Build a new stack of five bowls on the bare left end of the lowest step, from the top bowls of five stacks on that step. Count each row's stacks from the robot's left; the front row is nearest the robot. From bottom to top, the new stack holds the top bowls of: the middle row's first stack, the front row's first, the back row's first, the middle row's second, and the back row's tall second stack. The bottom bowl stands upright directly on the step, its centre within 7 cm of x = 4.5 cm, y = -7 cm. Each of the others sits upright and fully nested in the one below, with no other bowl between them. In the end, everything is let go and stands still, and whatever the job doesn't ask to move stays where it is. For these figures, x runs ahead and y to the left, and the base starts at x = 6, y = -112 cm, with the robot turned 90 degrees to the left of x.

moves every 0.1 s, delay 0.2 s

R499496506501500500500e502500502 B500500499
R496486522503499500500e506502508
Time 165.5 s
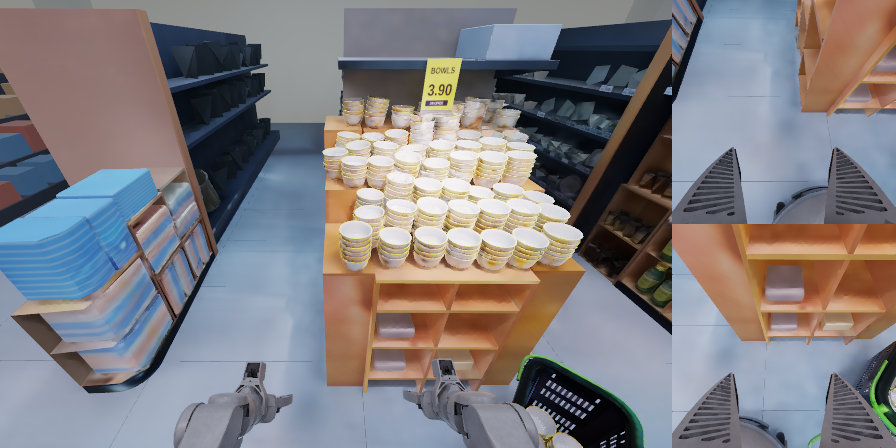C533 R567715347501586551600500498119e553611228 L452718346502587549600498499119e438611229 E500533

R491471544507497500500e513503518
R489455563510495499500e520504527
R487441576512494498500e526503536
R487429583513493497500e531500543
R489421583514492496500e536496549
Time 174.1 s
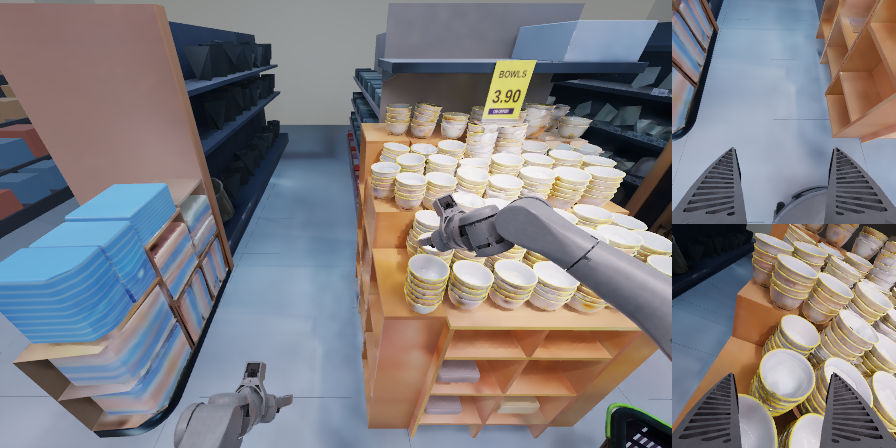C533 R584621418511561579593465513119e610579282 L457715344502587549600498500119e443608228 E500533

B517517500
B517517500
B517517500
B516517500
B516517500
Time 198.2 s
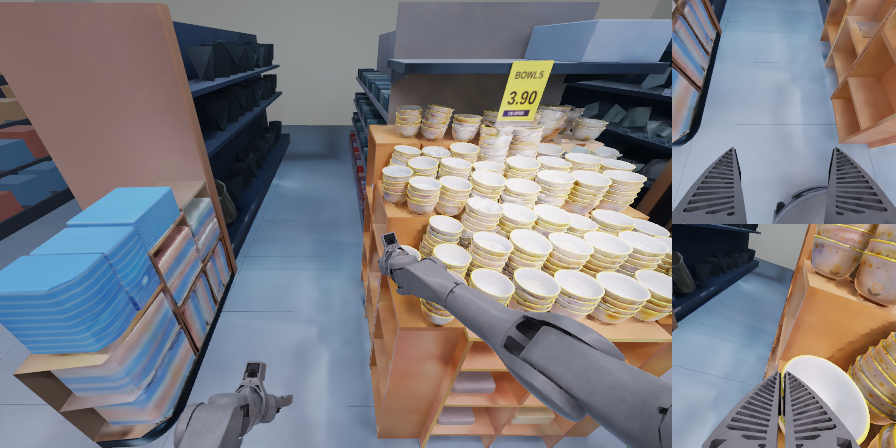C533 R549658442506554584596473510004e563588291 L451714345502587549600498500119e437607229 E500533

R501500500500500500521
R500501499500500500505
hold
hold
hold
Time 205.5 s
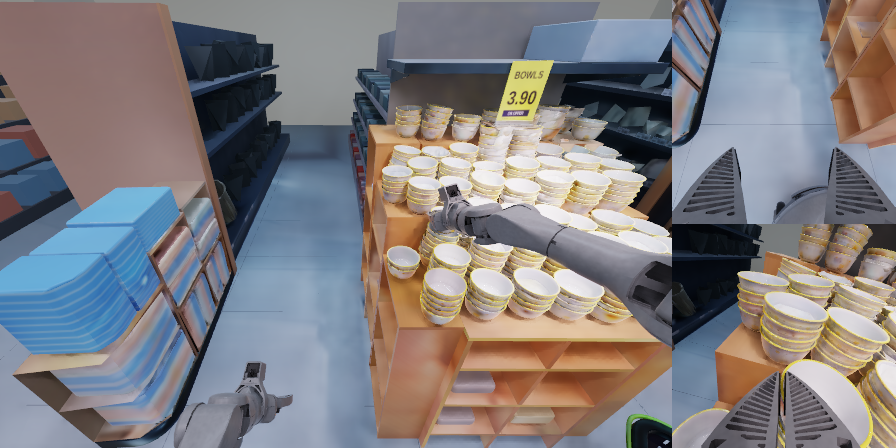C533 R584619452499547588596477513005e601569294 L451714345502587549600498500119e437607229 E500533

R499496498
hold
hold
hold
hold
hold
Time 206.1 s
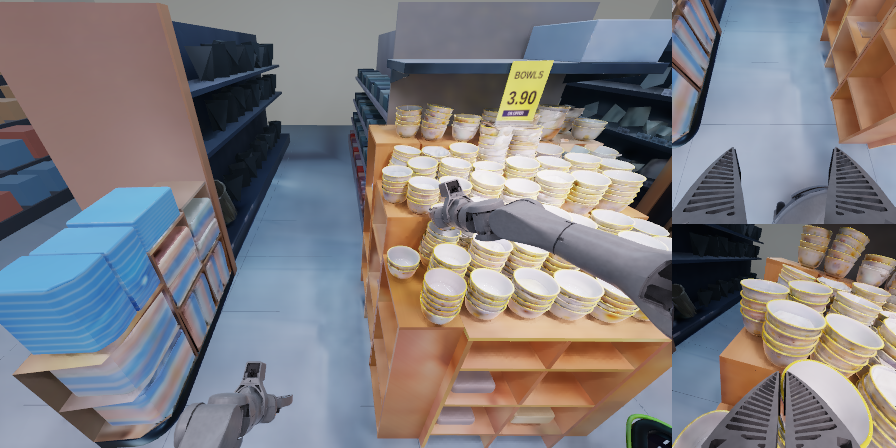C533 R583615451499546589597477513005e603568293 L451714345502587549600498500119e437607229 E500533

R488501498500499500495e500500500
R461503494501496498495e498499502
R431506486501493497495e497498504
R415504480502492497495e496496506
R423503476502493497495e496495506
R447501482502495498495e498496504
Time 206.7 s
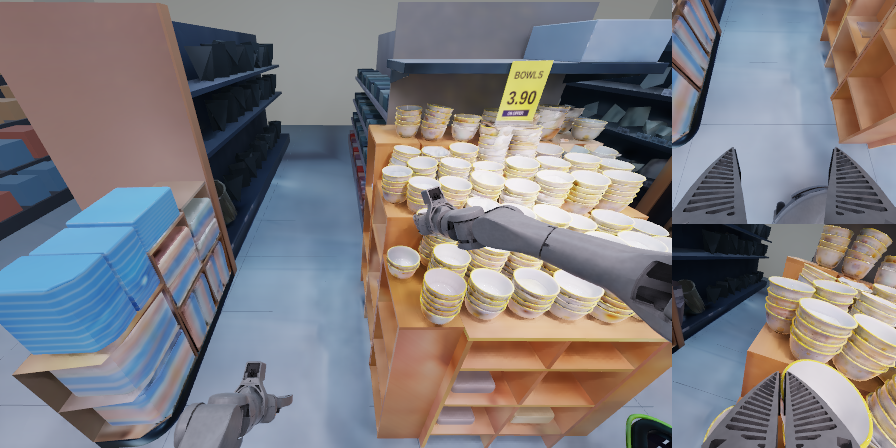C533 R566620446496547588595474518005e602567294 L451714345502587549600498500119e437607229 E500533

R476494494502497500495e499497503
R493494501
R499496502
R500497502
R500497502
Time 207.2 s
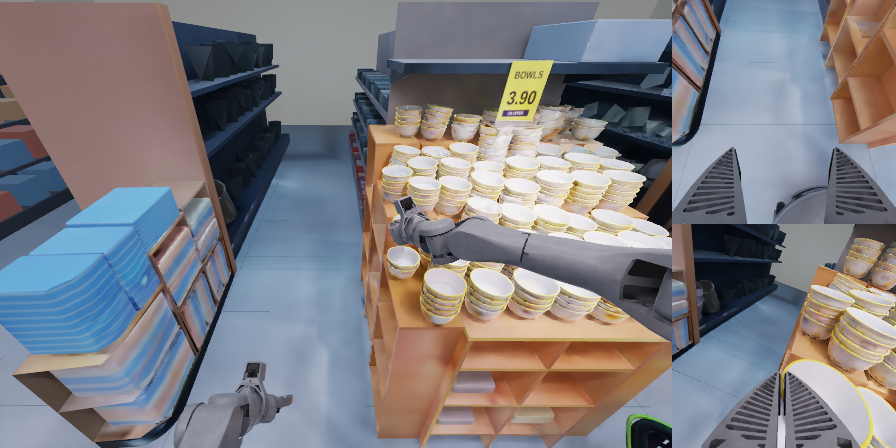C533 R549622440492546588593472524005e601566295 L451714345502587549600498500119e437607229 E500533

R500497502
R500498501
hold
hold
hold
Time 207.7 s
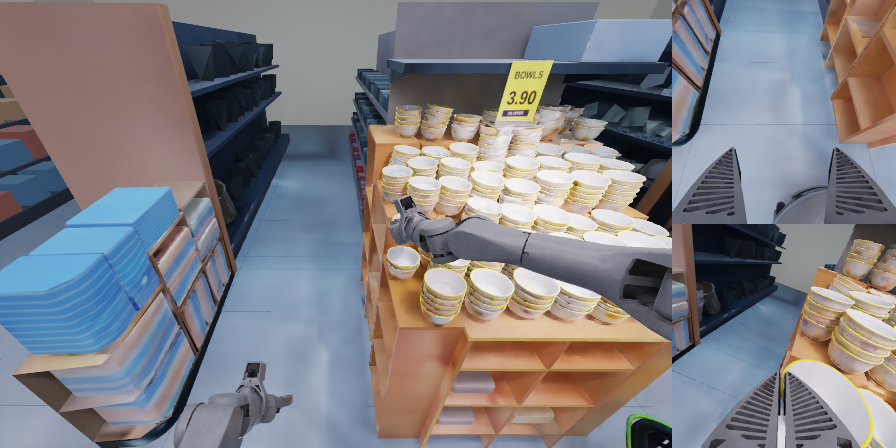C533 R549621440491546588593472524005e600568295 L451714345502587549600498500119e437607229 E500533

R499511504e492510499
R497539507501500500495e476532493
R498575499e463551483
R498586485496500500495e467546479
R497556483495500500495e483525487
R496521491
R498503499
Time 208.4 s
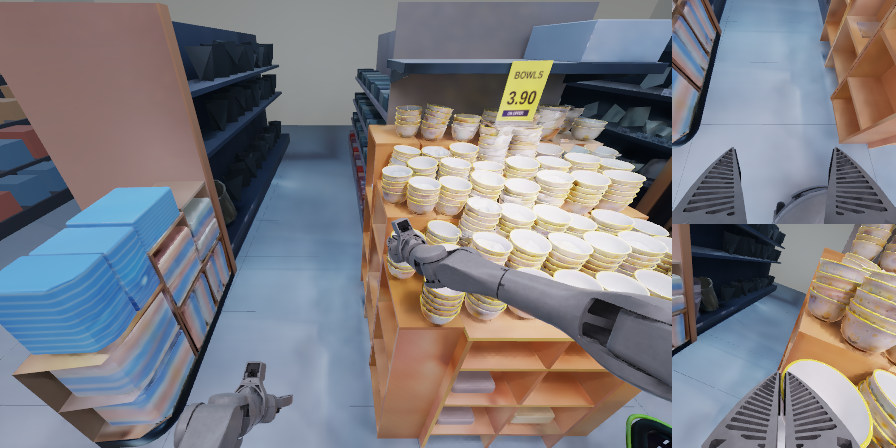C533 R550641441492545589593472523005e591580291 L451714345502587549600498500119e437607229 E500533

hold
hold
hold
hold
hold
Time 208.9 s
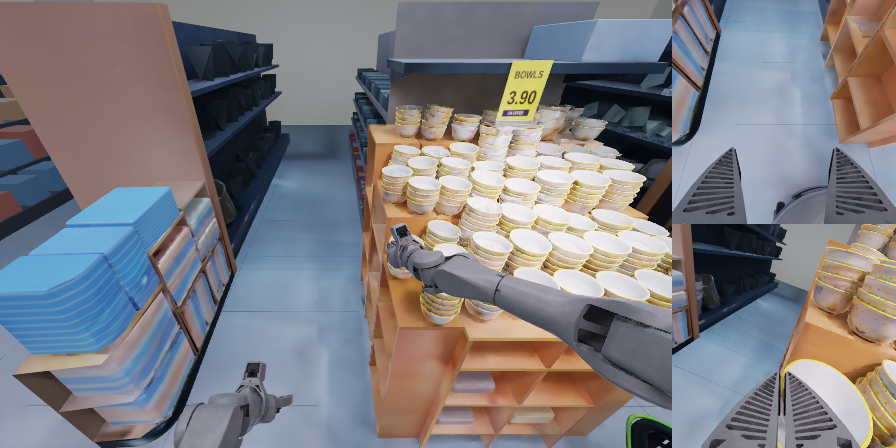C533 R549644441492546588593472523005e589582290 L451714345502587549600498500119e437607229 E500533

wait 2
R500505500
R499510500
R499513500
R498513500
R498514499
R498512499
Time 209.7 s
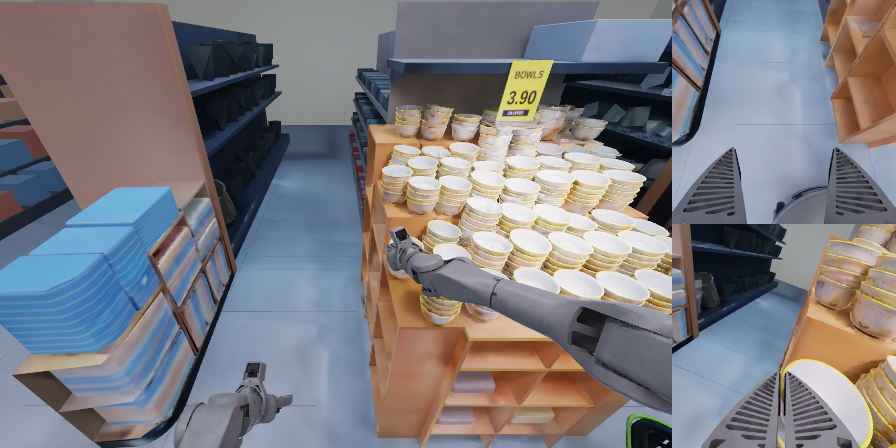C533 R549647441492546588593472523005e587583290 L451714345502587549600498500119e437607229 E500533

R498509499
R498506500
R498505500
R498504499501500500526
R498502499501500500526
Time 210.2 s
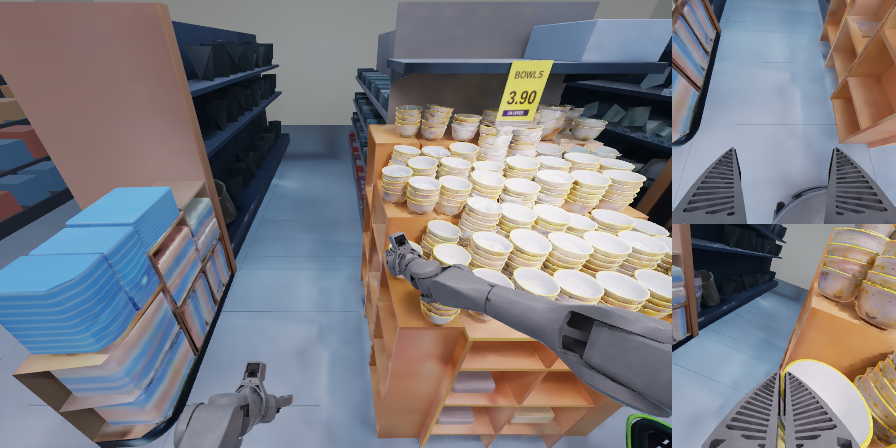C533 R549652441492546588593472523005e585585289 L451714345502587549600498500119e437607229 E500533

R499501499500500500521
R500502499500500500505
hold
hold
hold
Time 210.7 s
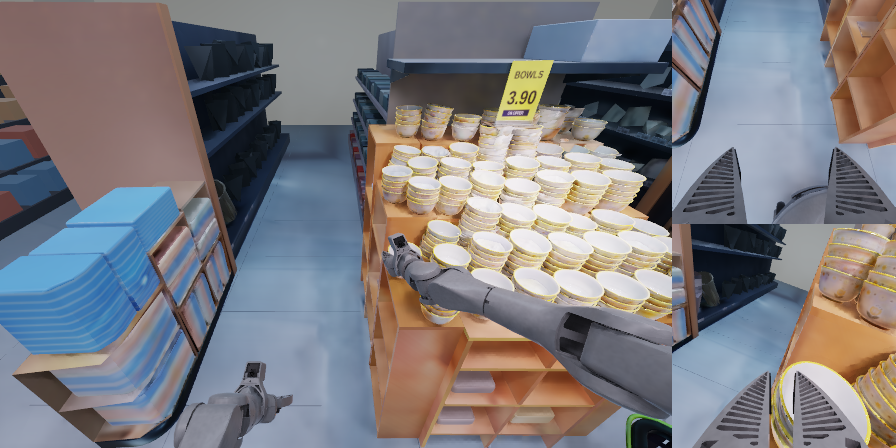C533 R549652441492546589593472523030e584585289 L451714345502587549600498500119e437607229 E500533

R498495499
R496489499
R496487499
R497485500
R498483501
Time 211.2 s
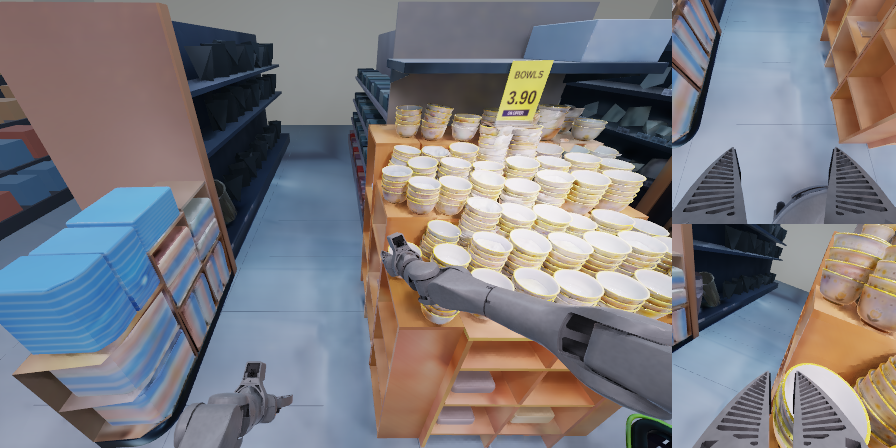C533 R547651440492545589593471523030e585585289 L451714345502587549600498500119e437607229 E500533

R498483501
R499489502
R500494502
R501497501
R501498501
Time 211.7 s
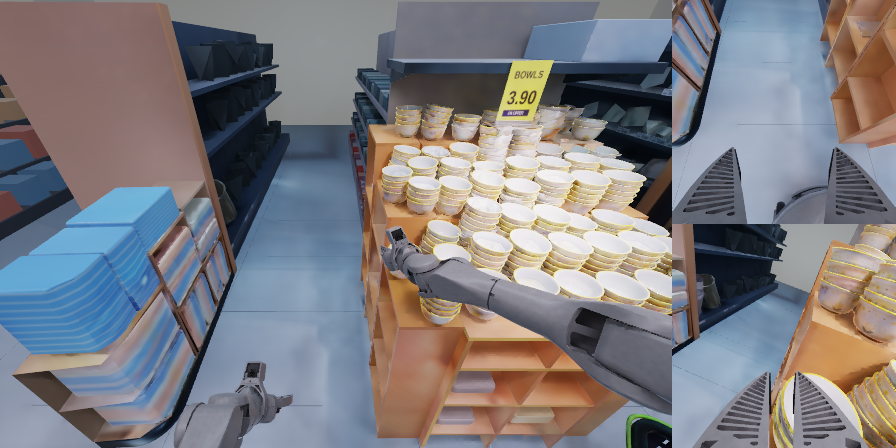C533 R546645440492545589593471523030e587583289 L451714345502587549600498500119e437607229 E500533

R500498501
R500498501
R500498501
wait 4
R502500500e501500499
R509499499498500501500e504501497
R519499498497500502500e509501493
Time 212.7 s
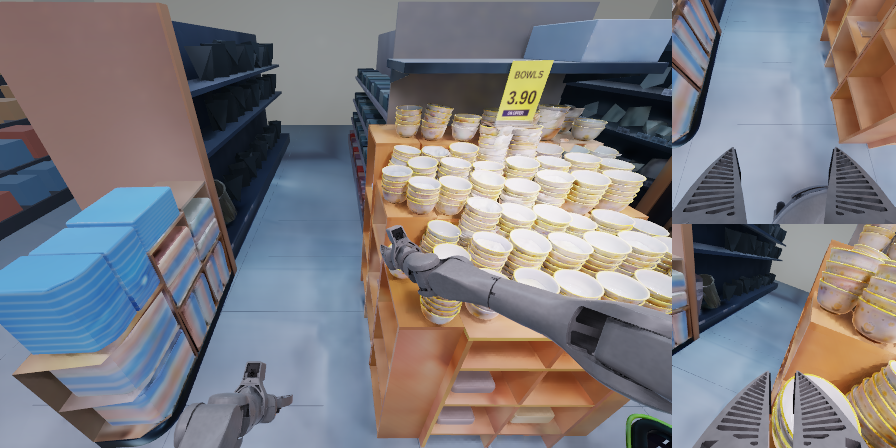C533 R546644440492545589593472523030e588583289 L451714345502587549600498500119e437607229 E500533

R531501494496499502500e514503489
R542500492495499502500e518503485
R554498489495500501500e520502483
R562496485495500500500e523501481
R569492481495501499500e525499479
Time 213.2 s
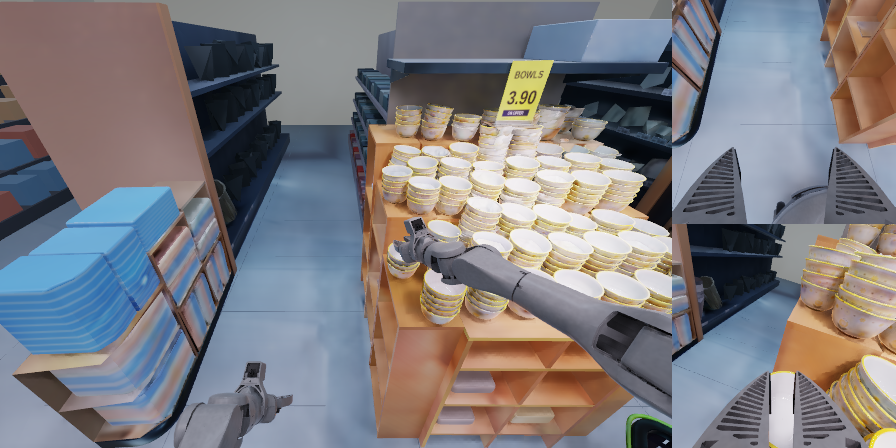C533 R560640440489549586594478525030e593583286 L451714345502587549600498500119e437607229 E500533

R572489477495501499500e525497479
R571486475495501498500e525495479
R568485473495501497500e523493481
R561484474495501497500e520493482
R551485476496501497500e517493485
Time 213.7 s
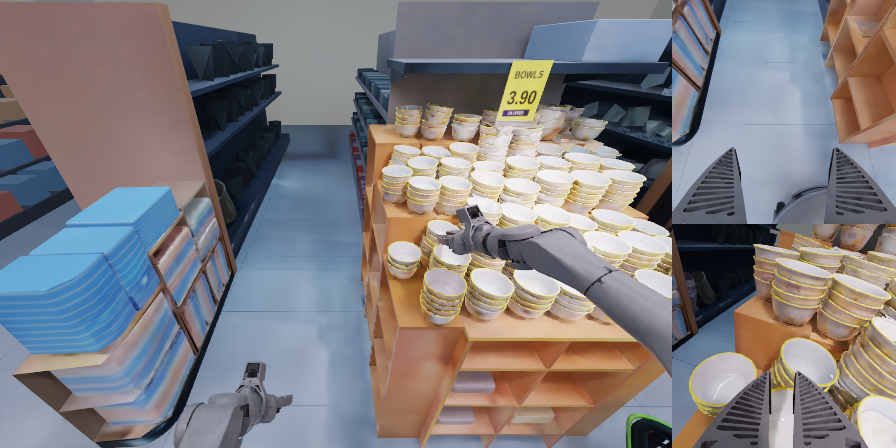C533 R593629432490554584595480524030e604581277 L451714345502587549600498500119e437607229 E500533

R538489480497501497500e513494487
R523496486498501497500e508497491
R510502493e504499495
R503504497
R502503498
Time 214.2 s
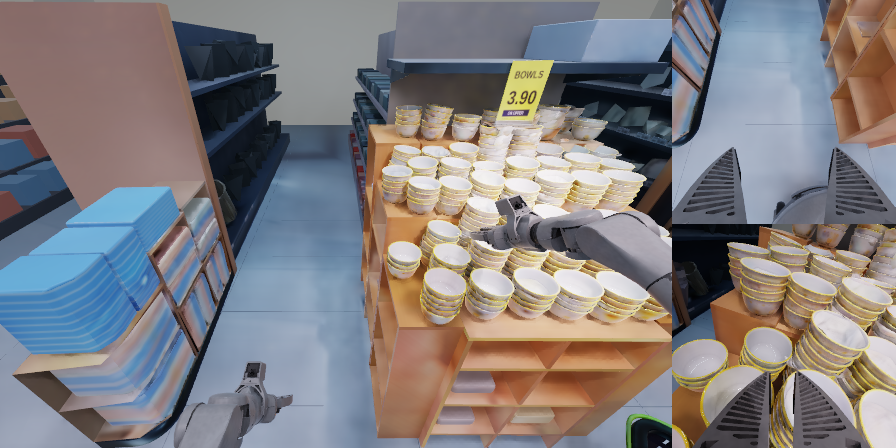C533 R612621424493558581595478523030e611578272 L451714345502587549600498500119e437607229 E500533

R501503498
R500503498
R500502499
hold
hold
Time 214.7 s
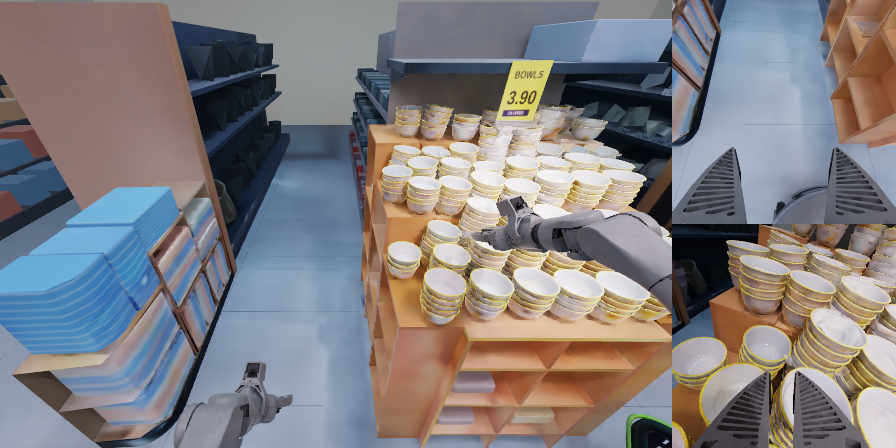C533 R612621424494558581595478523030e611578271 L451714345502587549600498500119e437607229 E500533

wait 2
R501506501
R501512502500499501500
R500509503
R502508503
R502510503
R501508502
R501508502
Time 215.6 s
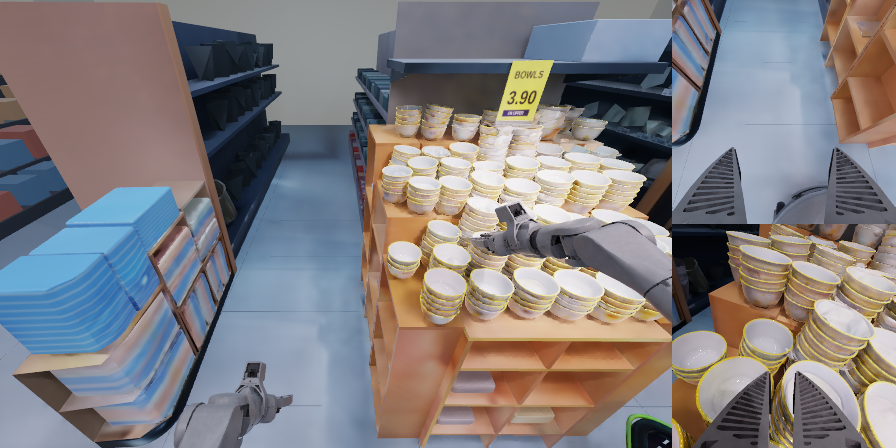C533 R613627424493559581595478524030e611579271 L451714345502587549600498500119e437607229 E500533

R502511502
R502509501
R500503501501500500494
R500500501501500500494
R500499501501500500495
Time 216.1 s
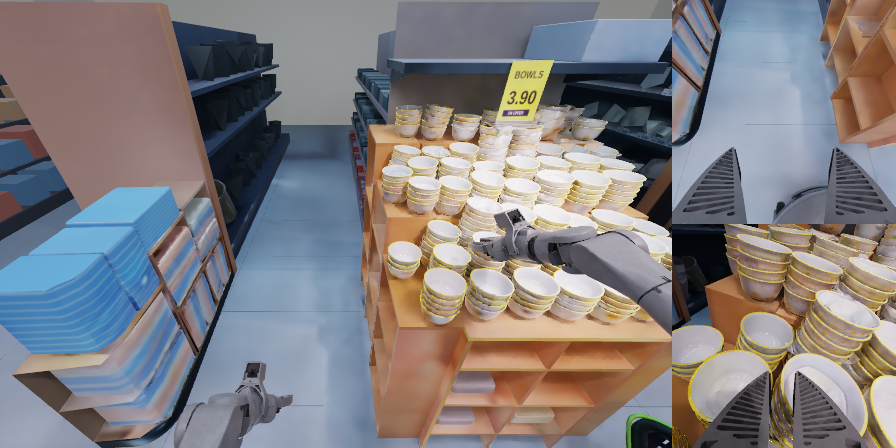C533 R614631424493558581595478524029e610580271 L451714345502587549600498500119e437607229 E500533

R500498502
R500498501
R501498501
R501499501500500500476
R500498501500500500476
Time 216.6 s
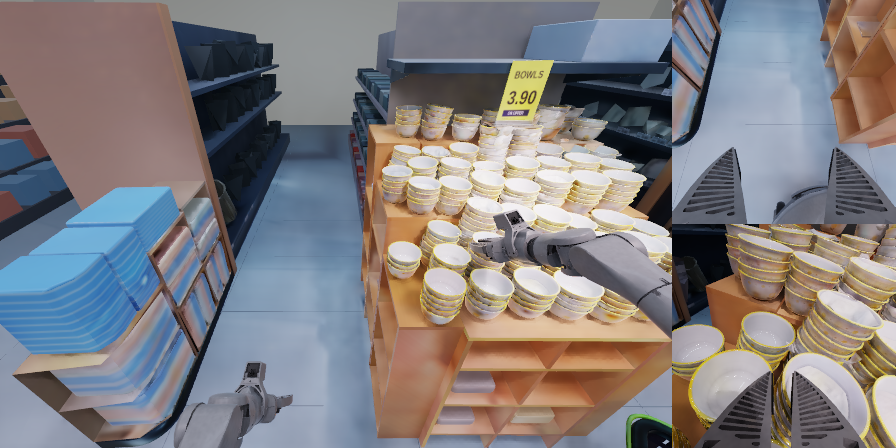C533 R614631424493558581595478524024e609581271 L451714345502587549600498500119e437607229 E500533

R500499501500500500493
hold
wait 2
R499494499
R499489498
R499484497
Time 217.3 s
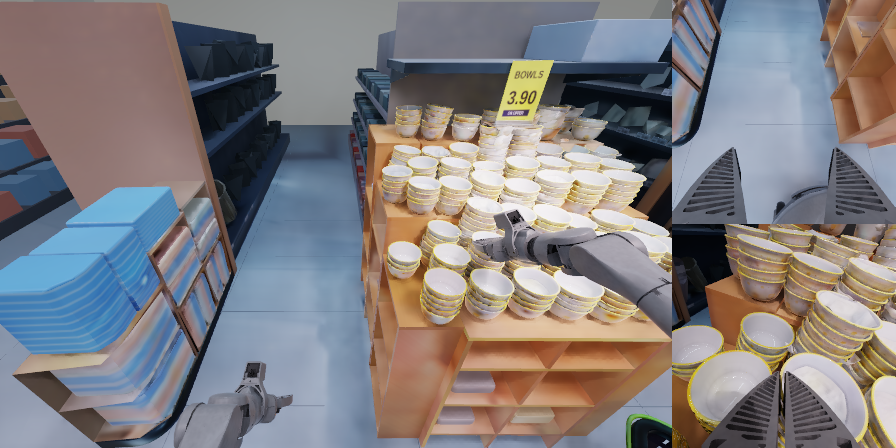C533 R614631424493558581595478524005e609581271 L451714345502587549600498500119e437607229 E500533

R499484497
R499491497
R499491497
R498489497
R499491498
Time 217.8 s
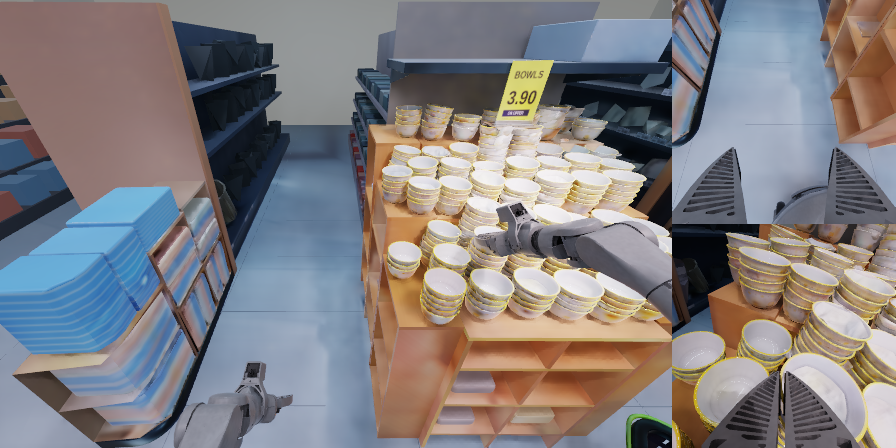C533 R614625424493558581594478524005e611579271 L451714345502587549600498500119e437607229 E500533

R497491497
R496488496
R496489496
R495491495
R493490494
